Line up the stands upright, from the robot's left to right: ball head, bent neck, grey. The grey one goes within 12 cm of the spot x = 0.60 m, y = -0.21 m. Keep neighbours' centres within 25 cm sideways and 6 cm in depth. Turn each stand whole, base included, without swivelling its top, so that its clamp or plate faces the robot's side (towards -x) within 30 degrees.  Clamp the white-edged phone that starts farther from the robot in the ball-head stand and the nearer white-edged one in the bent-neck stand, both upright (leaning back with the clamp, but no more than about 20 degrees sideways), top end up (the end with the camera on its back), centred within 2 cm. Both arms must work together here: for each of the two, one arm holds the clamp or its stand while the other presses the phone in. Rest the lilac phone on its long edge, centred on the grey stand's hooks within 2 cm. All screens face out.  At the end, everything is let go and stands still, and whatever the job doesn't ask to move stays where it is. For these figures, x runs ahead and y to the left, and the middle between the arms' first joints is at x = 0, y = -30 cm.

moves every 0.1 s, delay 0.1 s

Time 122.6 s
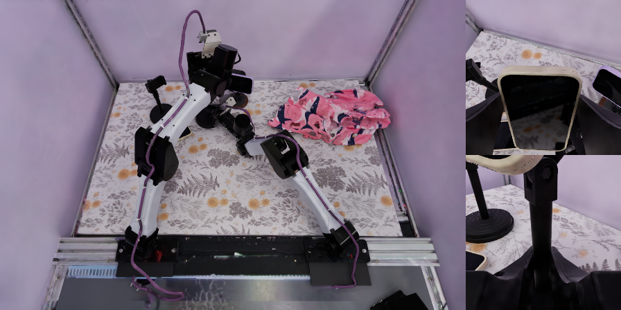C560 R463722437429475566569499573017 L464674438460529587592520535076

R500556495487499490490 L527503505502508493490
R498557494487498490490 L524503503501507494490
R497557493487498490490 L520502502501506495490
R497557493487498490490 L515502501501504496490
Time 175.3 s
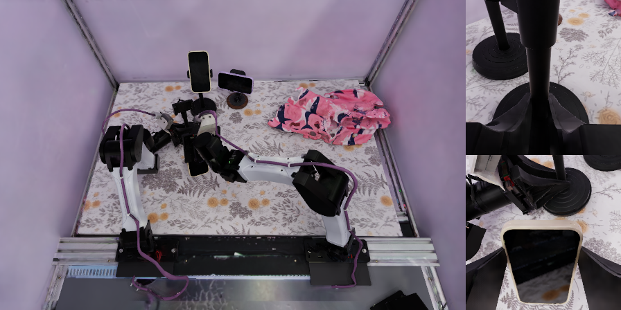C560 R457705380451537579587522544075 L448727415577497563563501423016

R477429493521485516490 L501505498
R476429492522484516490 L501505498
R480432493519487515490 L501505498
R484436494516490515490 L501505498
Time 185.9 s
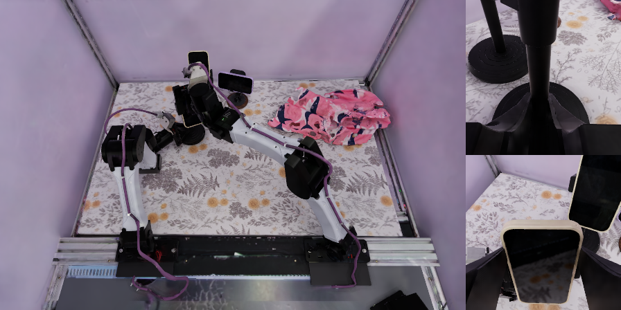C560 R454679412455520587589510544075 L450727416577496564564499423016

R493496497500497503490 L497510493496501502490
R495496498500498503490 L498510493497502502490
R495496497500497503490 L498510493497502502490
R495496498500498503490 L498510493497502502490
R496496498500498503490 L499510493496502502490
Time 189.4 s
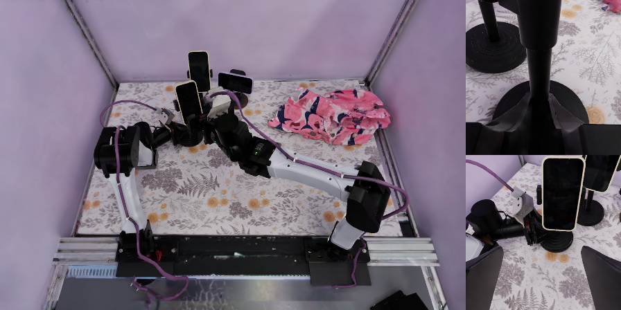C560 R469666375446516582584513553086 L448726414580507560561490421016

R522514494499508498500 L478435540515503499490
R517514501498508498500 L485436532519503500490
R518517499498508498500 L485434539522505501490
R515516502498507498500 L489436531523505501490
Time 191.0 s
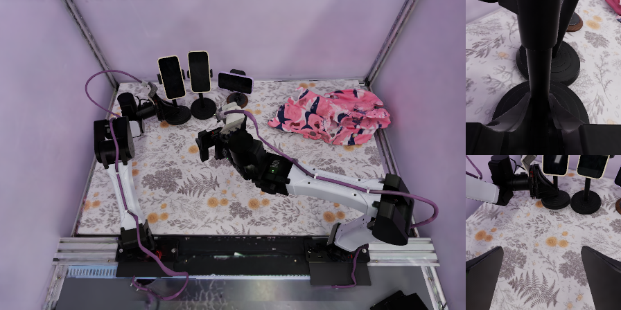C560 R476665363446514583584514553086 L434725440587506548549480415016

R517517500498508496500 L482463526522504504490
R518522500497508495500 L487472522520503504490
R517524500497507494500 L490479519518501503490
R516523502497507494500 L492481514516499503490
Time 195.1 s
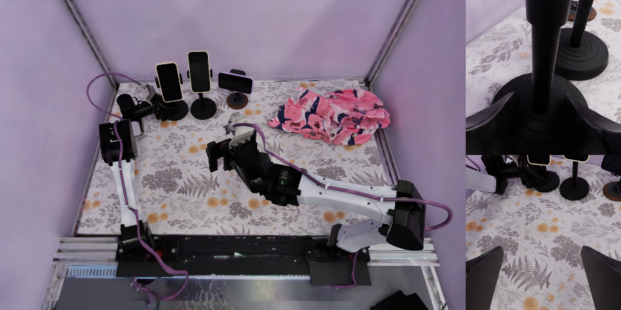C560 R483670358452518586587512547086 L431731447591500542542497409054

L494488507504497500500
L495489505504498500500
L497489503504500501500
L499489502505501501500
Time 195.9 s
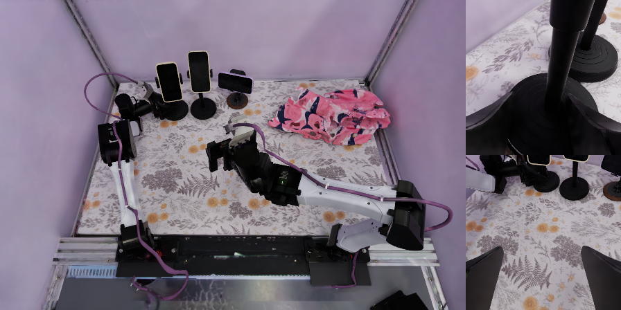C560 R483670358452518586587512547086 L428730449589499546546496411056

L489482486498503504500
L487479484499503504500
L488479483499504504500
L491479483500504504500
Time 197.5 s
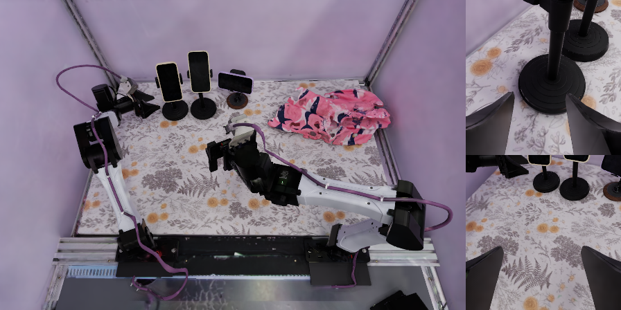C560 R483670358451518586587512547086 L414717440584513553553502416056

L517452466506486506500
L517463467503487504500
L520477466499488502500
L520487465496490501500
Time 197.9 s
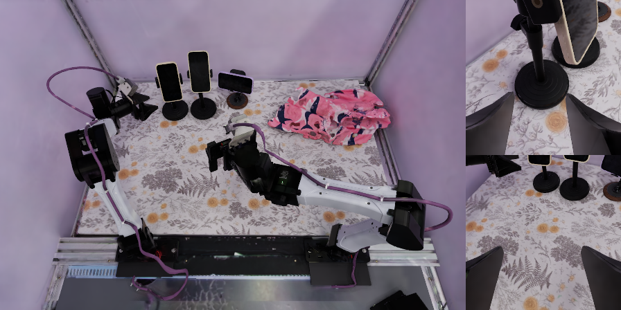C560 R483670358451518586587512547086 L416705429573516566566508425056

L519494462494490501500
L518496462493490500500
L520498460492491500500
L521499459491491500500
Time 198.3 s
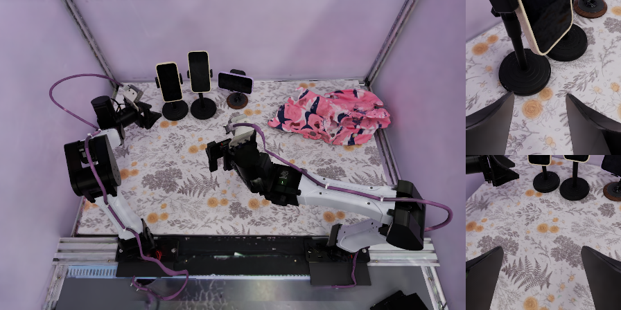C560 R483670358451518586587512547086 L420705419565522572574503432056

L521501458491491501500
L521503457490491501500
L521501455491491501500
L522500454491490502500
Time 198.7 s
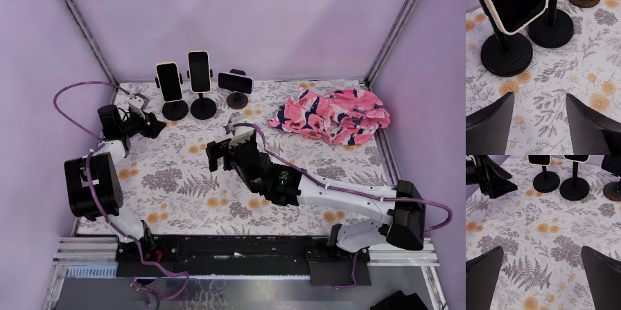C560 R483670358451518586587512547086 L425706407558530576580498440056

L521499457492491502500
L520495457492489503500
L517494456492487503500
L516494452491485503500
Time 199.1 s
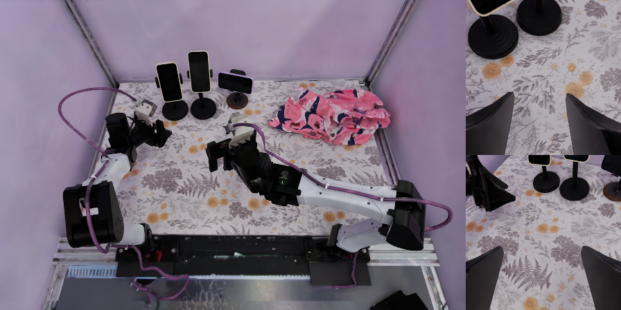C560 R483670358451518586587512547086 L431703395550536579585497448056

L511498462493488502500
L508502465492488502500
L505508468491489502500
L506509467491489502500
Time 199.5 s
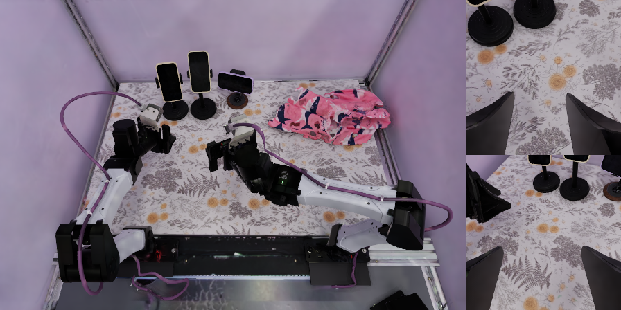C560 R483670358451518586587512547086 L436697385540540583590498457056

L507505469493491502500
L503506478495493502500
L501508482495494502500
L501507484496495502500
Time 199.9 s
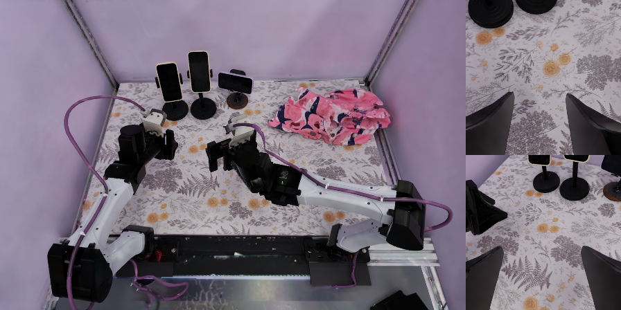C560 R483670358451518586587512547086 L438697378532545584594498465056

L503503484497496501500
L504499485499497501500
L503498487
L504497487499498501500
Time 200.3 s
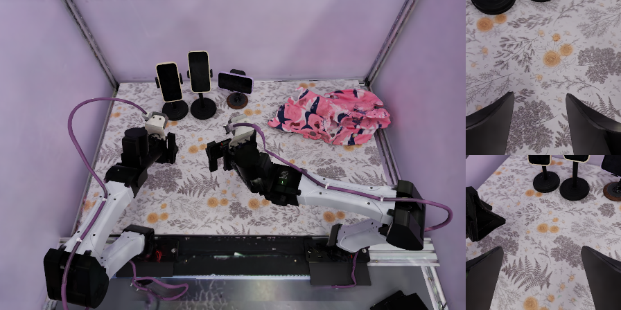C560 R483670358451518586587512547086 L438698375528548583595499469056

L504496488500498500500
L504496490
L503494494
L503494497
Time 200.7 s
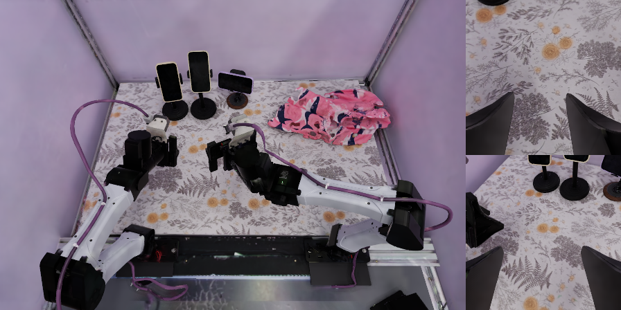C560 R483670358451518586587512547086 L438698372525551583596499472056

L503495498
L504494498
L503495498
L503496499
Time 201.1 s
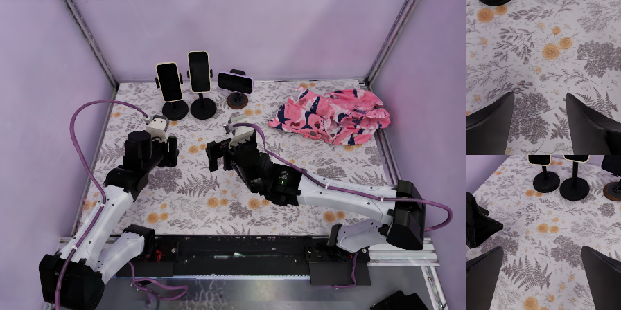C560 R483670358451518586587512547086 L439697371525550583596499472056

L502499500
hold
hold
hold
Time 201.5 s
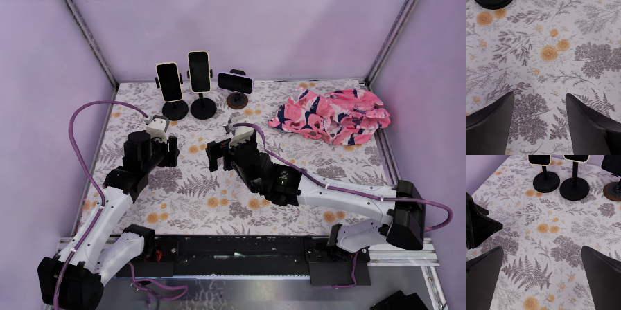C560 R483670358451518586587512547086 L439696371526549584596499471056

hold
hold
hold
hold
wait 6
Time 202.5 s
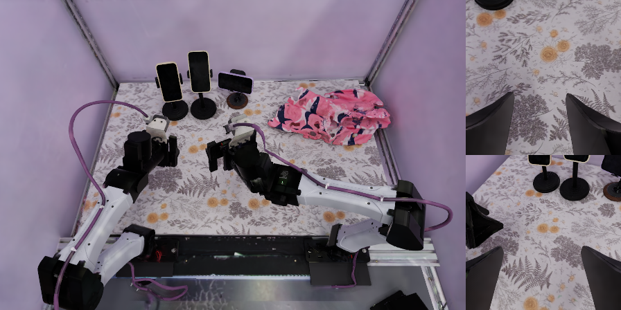C560 R483670358451518586587512547086 L439696371526548584596499471056

done
